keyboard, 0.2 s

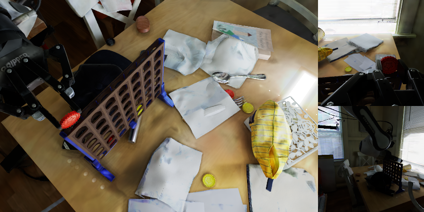R -138 276 125, 69 35 -63, -68 0 -74, 30. Camera 548, 1 89 45, 100 -1 0

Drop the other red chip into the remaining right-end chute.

> x30
